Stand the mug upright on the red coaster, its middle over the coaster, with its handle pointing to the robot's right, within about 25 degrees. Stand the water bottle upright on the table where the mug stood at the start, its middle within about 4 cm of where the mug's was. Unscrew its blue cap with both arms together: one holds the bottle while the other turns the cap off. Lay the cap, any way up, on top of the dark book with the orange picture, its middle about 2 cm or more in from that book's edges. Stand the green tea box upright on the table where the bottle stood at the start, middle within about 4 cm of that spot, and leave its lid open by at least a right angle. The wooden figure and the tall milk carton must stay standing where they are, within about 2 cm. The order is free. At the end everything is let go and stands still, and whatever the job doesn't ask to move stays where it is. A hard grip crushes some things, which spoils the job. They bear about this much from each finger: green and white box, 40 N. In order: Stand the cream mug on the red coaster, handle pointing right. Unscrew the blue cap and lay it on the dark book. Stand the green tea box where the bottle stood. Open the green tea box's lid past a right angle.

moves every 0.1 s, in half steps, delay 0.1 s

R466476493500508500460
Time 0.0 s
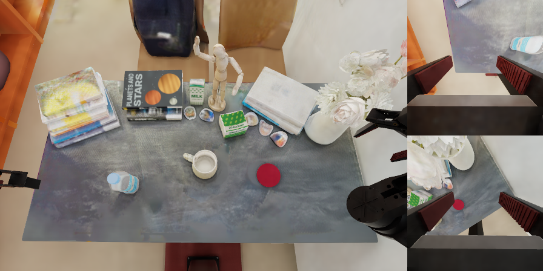C571 R606630286500600498576499435087e576601249 L383643264501600497600499500087e356614226

R424450489502514500460
R412440487502516500470e411444492
R410438488502516500490e397434486
R442460493502508502506
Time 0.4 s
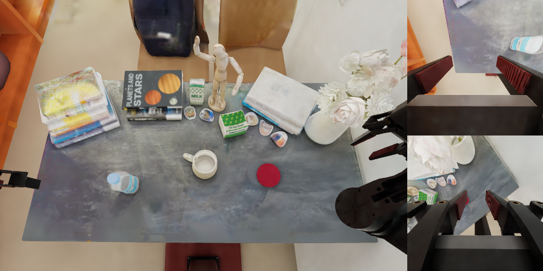C571 R593622283500600497568498426041e568596248 L383643264501600497600499500087e356614226

R476484501
R494496501
R496496503
R496496503
R495496503
R496498503
hold
R497500505502494500500e500500498
R488500521503478495500e499502496
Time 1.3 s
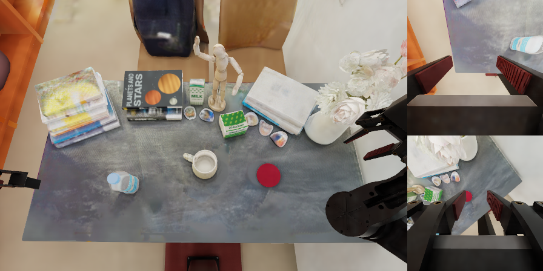C571 R588618282499600498567499425045e561591247 L383643264501600497600499500087e356614226

R474504542504456491500e497506495
R457508560506434489500e496508491
R434512568507418486500e496512489
R406520572507406486500e495514485
